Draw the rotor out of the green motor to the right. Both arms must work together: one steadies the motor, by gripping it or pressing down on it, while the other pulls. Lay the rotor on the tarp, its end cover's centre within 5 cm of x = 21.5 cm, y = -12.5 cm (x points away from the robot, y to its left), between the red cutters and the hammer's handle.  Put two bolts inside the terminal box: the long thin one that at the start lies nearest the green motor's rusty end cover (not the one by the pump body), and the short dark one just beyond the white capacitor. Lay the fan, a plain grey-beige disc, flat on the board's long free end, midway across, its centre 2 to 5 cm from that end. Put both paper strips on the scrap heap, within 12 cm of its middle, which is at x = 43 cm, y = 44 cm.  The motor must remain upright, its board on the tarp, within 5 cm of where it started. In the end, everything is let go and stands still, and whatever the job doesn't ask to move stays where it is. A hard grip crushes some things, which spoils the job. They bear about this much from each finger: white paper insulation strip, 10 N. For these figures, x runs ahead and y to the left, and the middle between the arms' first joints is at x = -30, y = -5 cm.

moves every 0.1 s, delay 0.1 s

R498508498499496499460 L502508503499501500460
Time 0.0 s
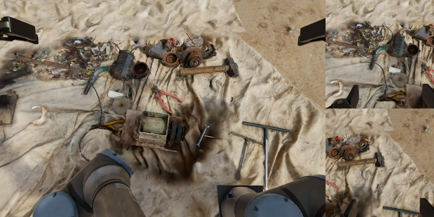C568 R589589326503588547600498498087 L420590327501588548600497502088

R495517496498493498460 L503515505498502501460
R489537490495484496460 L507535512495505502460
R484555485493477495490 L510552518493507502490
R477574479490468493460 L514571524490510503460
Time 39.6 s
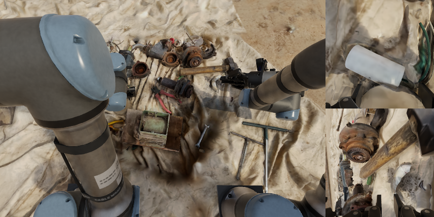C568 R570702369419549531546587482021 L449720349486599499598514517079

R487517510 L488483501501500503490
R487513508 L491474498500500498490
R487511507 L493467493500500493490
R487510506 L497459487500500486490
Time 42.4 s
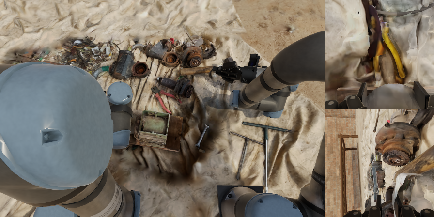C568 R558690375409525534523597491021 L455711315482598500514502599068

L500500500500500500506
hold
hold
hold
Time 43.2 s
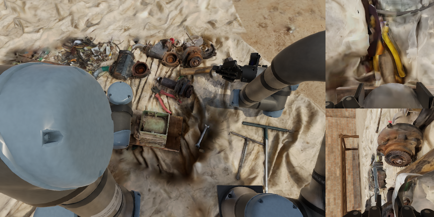C568 R558689376409525534523597491021 L455711316482598501514502599077

R465443524 L497494500500500500508
R457436529 L494487500
R444437533500501499500 L486475503
R433440535500503499500 L480466505
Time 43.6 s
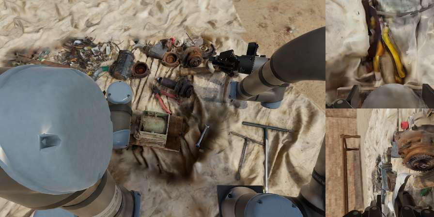C568 R551677381409525534523597491021 L455709316482598500514502599088

R420449537499505499500 L468454510
R411458538499507499500 L458445514
R404467538499508499500 L441448519
R399473538499509498500 L428453522
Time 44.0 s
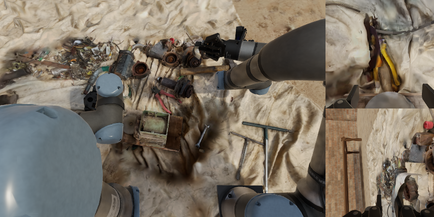C568 R533664390411526537524596489021 L448700318482598500514502599088

R396478537499509498500 L415465525500500500460
R395480536499510498500 L406475527500500500460
R393484534499510498500 L400482528500500500460
R393486532499510498500 L397487529
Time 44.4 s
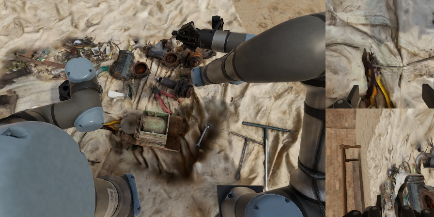C568 R509659399415529544525596487021 L429690324482598500514502599084

R392489530500511499500 L395490529500500500460
R391492528500512499500 L395491529500500500464
R390496526499513499500 L394492529500500500477
R390499524499514499500 L394493528500500500483
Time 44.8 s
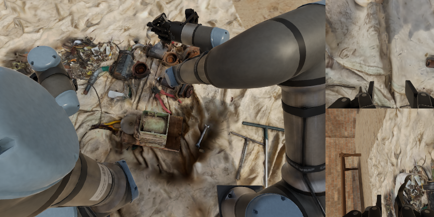C568 R486656406419530550525595485021 L407688330482598500514502599047

R389502522499515499500 L398498526499495498485
R389504521499515500500 L403502523499489495493
R389507519499515500500 L412508519497478490500
R389509518499515500500 L421512515496468486500
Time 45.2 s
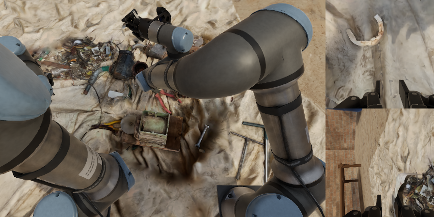C568 R457655413427531561524595481021 L379687337484599499510503599030

R391515516499516499500 L431515511495463484500
R393521515500516499500 L439517509494461483500
R403528512499515499500 L452515506495467486500
R412534509499513499500 L463513505496473488500
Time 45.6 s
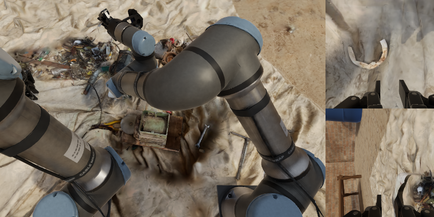C568 R431658417435531569522595477021 L362690340497600493483507598030

R422541507498511498500 L476509503497482492500
R429547505497509498500 L486505502498489495500
R436553504497508498500 L492503501499494498500
R441558502497508498500 L496501500500497499500
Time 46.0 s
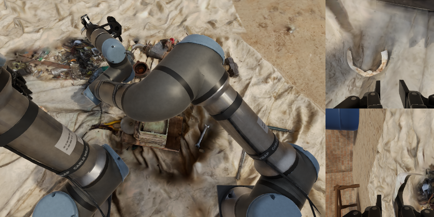C568 R411667420443533575520594474021 L355692341507599490466512594030

R445562502497507498500
R448564501497507498500
R454564500496507497500
R459563500495506496500
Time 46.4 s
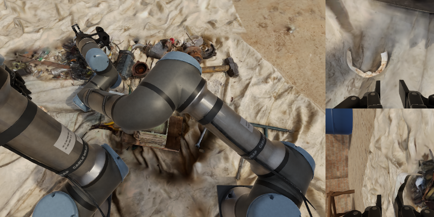C568 R399678420448535577520594471021 L354693341507599490465512593030

R470561499491505494500
R480559498488503493500
R489553498486502491500
R494548498484501491500
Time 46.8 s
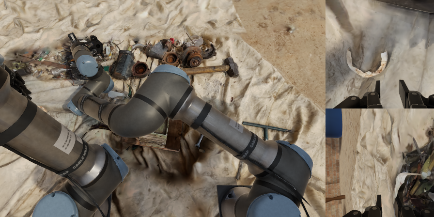C568 R390693421453541578522591465021 L354693341508599490465512593030

R497541497484500491500
R499537498484500491500
R501527499488500493500
R501519499492500495500
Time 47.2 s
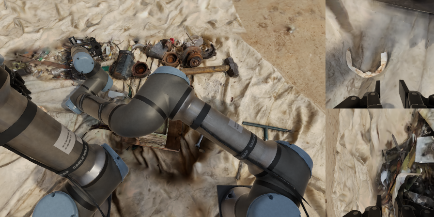C568 R389704420457556571529583453021 L354693341508599491465512593030

R501512499496500497500
R501508499
R501505499
R501504499
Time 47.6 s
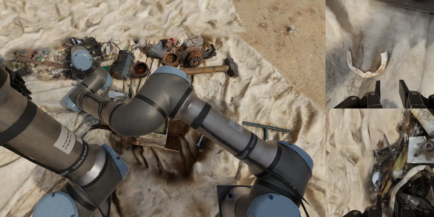C568 R389707420459560569532580449021 L354693341508599491465512593030

R500503500
R500503500
R500502500
hold
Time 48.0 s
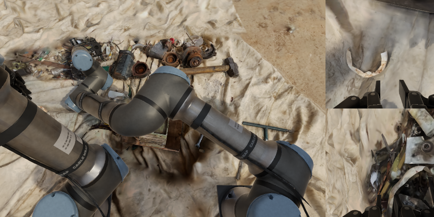C568 R389708420459561568532579448021 L354693341508599491465512593030

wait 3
R503496494498500499500 L498507498
R506492489496500498500 L496514496
R511487483493500497500 L490528491
R513481478492500496500 L486541486499500500500
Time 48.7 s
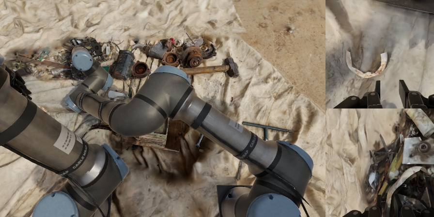C568 R390708419460562567532579447021 L354694341507599491465511593030

R517468477491500495500 L486547485
R521457477490500494500 L487548485
R526442478490500494500 L491544488
R530431478489500493500 L495540490
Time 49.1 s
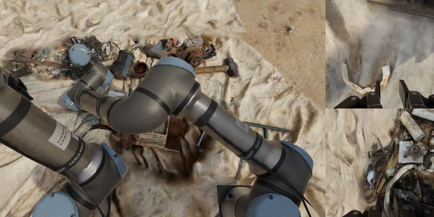C568 R394702414462568563535573442021 L350704338507599490465512593030

R538424480489500493500 L498533493
R544421481489500494500 L500528495
R556422483492500495500 L500520496
R566423484495500497500 L500513497
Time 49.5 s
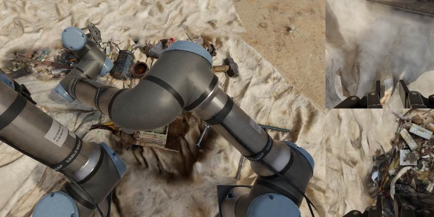C568 R402684410466576556539566436021 L350712336507599490465512593030

R577429485497500498500 L500508498500500500486
R585435485 L500504499500500500486
R593445485497496498500 L500503499500500500486
R598454484496491497500
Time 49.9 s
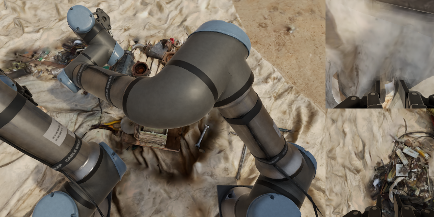C568 R419667406468578554541562433021 L350714335507599490465512593027

R603465483494487495500 L500500499491500497492
R606474481493483494500 L501499498482500494500
R607482480492482493500 L501495499478500492500
R608486479492481492500 L501491499476501491500
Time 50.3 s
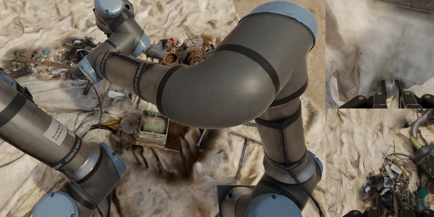C568 R440658404467581548547559434021 L350715335509599486465516592016

R609489479491480492500 L501485500481501493500
R609490479491480492500 L500480500487501496500
R603491480492481493500 L500470501493500498500
R597491481492482493500 L500463501496500499500
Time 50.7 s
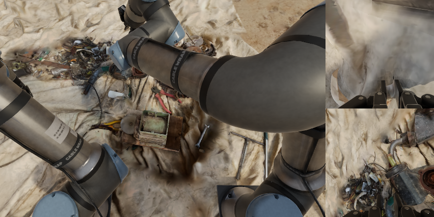C568 R469655399465587535563549440021 L350712334515593468467535588016

R579493484494485495500 L500462501
R562494487495488496500 L500463502
R541496491497492497500 L500472502
R525497494498496498500 L500481502
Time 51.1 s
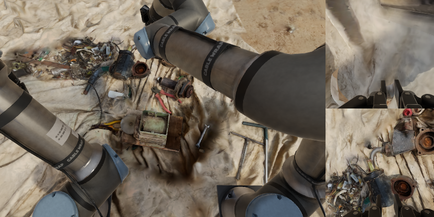C568 R487653396466590527572543446021 L350705334516592466468538587016

R514498496 L500488501
R507499497 L500492501
R504499498 L500495501
R502499499 L499496501
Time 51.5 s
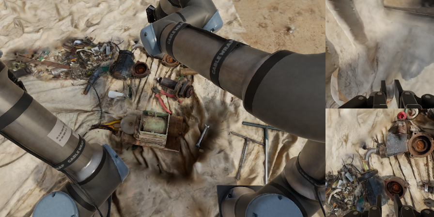C568 R493653395466591524574541448021 L350701334516592465468538587016

L499498501
hold
hold
hold
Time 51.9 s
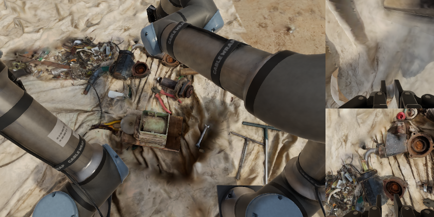C568 R494653394466591524575541448021 L350700335516593466467538587016

hold
L502499508
L503498517
L506494536
L510491552
L512489566
L514489576
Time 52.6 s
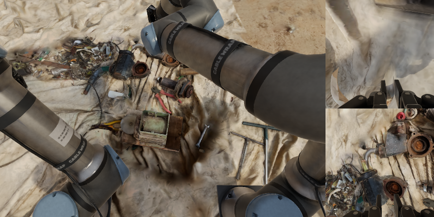C568 R494653394466591524575541448021 L350699340516593466467538587016

L515491583502500501500
L516494588504500502500
L517498592506500503500
L517501594507500503500
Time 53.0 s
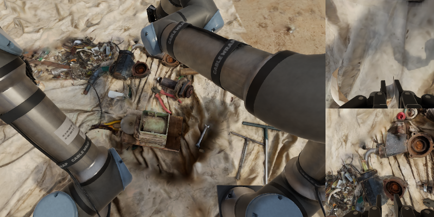C568 R494653394466591524575541448021 L353696359515593466467537587016

L517503595508500503500
L517504596508500504500
L517505596509500504500
L517506596509500504500
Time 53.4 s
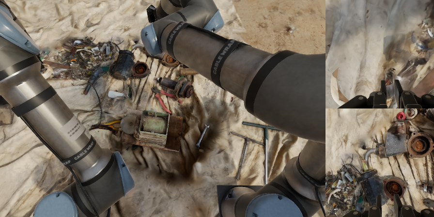C568 R494653394466591524575541448021 L356696381512595472466530589016

L517508593509500504500
L517510591509500504500
L514519575507500503500
L512528559505500502500
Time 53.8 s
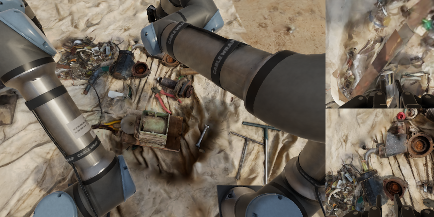C568 R494653394466591524575541448021 L360697407508598480465521591016

L508536538
L506541522
L503538512
L502534506
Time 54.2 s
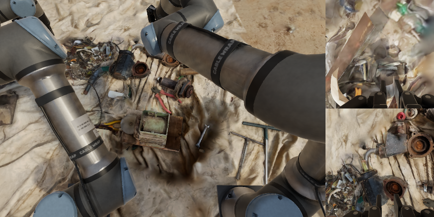C568 R494653394466591524575541448021 L362705418506598484465518592016

L501524503500500500516
L501516501500500500516
L501510500500500500516
L501506500500500500516
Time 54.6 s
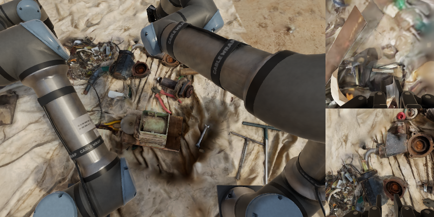C568 R494653394466591524575541448021 L362711419506598484465517592019

L501504499500500500510
L501504499
L501503499
L501502499
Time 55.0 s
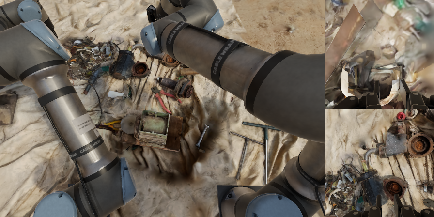C568 R494653394466591524575541448021 L362711419506599484465517592032

hold
hold
hold
hold
